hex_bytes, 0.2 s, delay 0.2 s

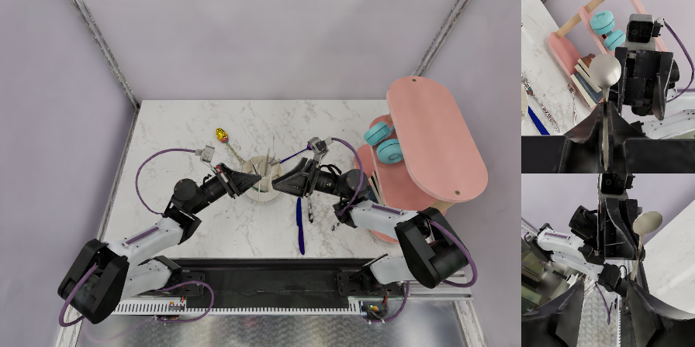R 42 682 361, -96 -24 17, -8 77 63, 46. L -20 701 391, 82 -13 56, 24 -81 -53, 4. Camera 956, -1 87 50, 100 1 0

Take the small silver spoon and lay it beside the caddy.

8008008007FE8067FD74D8037E78228087FB7CAFFF
